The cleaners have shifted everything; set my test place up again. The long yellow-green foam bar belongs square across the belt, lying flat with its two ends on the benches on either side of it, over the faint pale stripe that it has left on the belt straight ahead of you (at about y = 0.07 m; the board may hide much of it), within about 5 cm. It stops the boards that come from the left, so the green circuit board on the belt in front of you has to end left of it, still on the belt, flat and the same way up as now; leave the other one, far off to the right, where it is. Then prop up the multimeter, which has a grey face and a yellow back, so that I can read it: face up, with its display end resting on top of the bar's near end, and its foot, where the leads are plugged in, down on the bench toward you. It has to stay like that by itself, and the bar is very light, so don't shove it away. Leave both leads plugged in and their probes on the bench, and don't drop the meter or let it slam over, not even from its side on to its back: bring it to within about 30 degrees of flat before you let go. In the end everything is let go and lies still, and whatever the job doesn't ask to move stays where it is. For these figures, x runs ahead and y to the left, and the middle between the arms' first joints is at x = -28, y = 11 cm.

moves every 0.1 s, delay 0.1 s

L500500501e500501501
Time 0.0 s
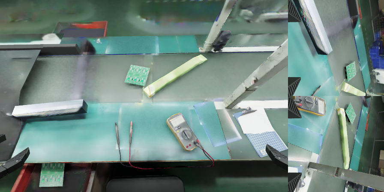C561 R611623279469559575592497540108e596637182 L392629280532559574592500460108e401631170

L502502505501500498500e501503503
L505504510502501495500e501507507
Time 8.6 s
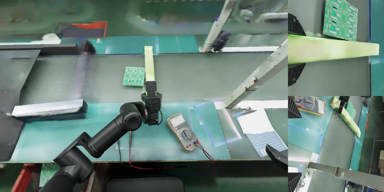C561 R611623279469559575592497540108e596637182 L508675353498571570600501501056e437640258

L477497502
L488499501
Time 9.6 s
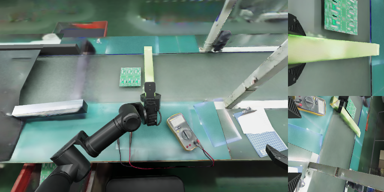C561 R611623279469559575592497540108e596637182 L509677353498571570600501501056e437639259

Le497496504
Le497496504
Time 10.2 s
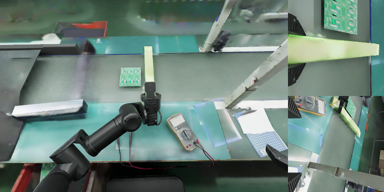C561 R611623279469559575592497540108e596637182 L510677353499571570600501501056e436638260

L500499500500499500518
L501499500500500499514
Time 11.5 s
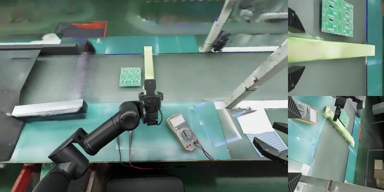C561 R598626289452551571586511551108e597640188 L508666349499572569600500501074e433637261

R445505535501486518500 L460475495502503500513e455489501
R441502532501486518500 L453480494502505500509
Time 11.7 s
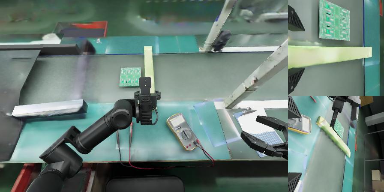C561 R587627296439544566578521559108e597642195 L501661348501571570600500499082e425635261

R439500528500486519500 L447485493501505500512
R437499524499487519500 L446485493501505500508
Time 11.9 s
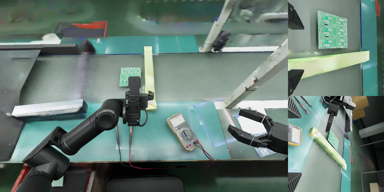C561 R575628301428536559569531566108e594645202 L490658346503571570600500495088e414632258

R436498519496488520500e483511531 L445486492501505500511
R434497515495488520500e480510530 L444486493501505500508
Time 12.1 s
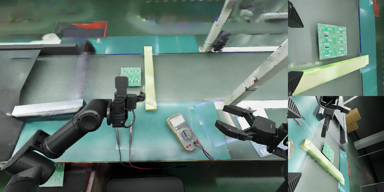C561 R561627304418527552558542570108e590647208 L479655344507571570600500491093e402628253

R445500509492490514500 L444487493500505501512
R451503504490492509500 L444486493500504501509
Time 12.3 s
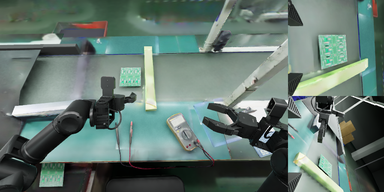C561 R550628306413521544548553570108e588648213 L467653342509571570599500487099e392623248

R468508499489496498500 L448487493501504501508
R482516494486498489500 L450489493501504501505
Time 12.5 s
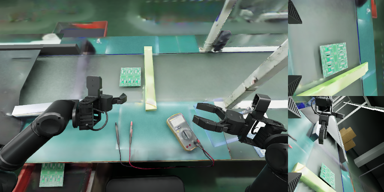C561 R542628306411521540545557569108e590647215 L457650340511571570599500484105e383616241

R495524489484500477500e570456505 L464493495500503500500
R503529485483501469500e583437507 L476495497
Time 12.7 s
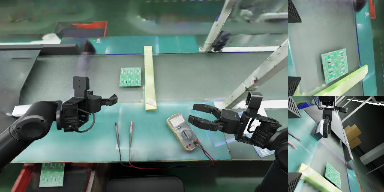C561 R540632305413532538550557565108e599642216 L448648339513571570598500482107e378610236

R510532482481502463500e594409507 L490498497
R515537480479503459500e594383513 L497500499e497493498
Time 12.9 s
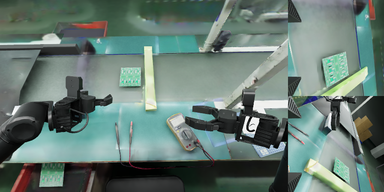C561 R540634304419547537558552563108e611632218 L446648338513571569598500482107e376607234

R518542477477504456500e582362525
R517541478479504461500e550385536
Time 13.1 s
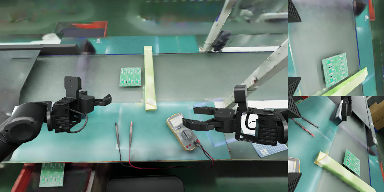C561 R541639302434568532571542557108e624613223 L446648338513571569598500482107e375606234

R521533482485504470500e519432531
R518525487488503475500e497479537
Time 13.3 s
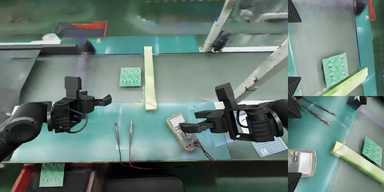C561 R545647297452584525581531550108e630599230 L446648338513571569598500482107e375606234

R508512495493501484500
R501512495493499483500
